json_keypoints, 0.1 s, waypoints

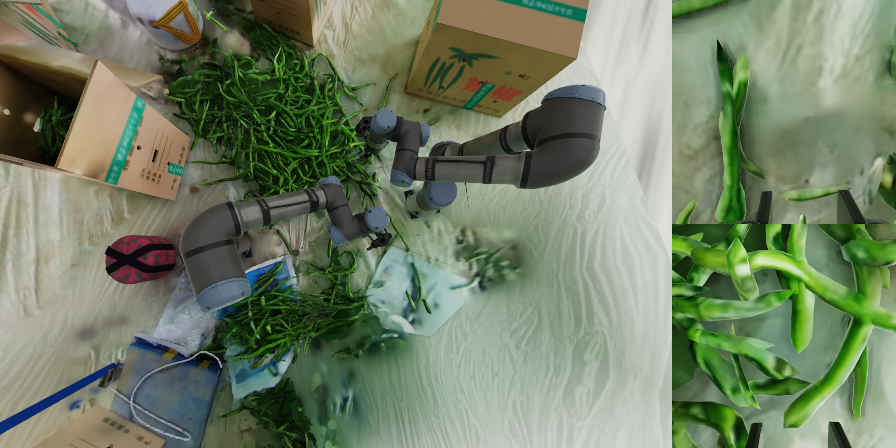R 249 -251 99, 0 0 -100, 28 -96 0, 40. L -53 -155 97, 0 0 -100, -33 95 0, 40. Camera -101 -13 1154, 8 -2 -100, -23 -97 0
{"right": {"points": [248.6, -251.4, 219.2, 240.3, -222.4, 99.2, 257.1, -280.1, 99.2]}, "left": {"points": [-52.8, -154.9, 216.8, -62.5, -126.4, 96.8, -43.0, -182.8, 96.7]}}

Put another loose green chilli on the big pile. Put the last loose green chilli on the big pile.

{"right": {"points": [256.1, -263.4, 209.3, 247.8, -234.6, 89.3, 264.5, -291.9, 89.2]}, "left": {"points": [-57.4, -174.3, 207.1, -67.0, -146.3, 87.0, -47.5, -202.8, 87.1]}}
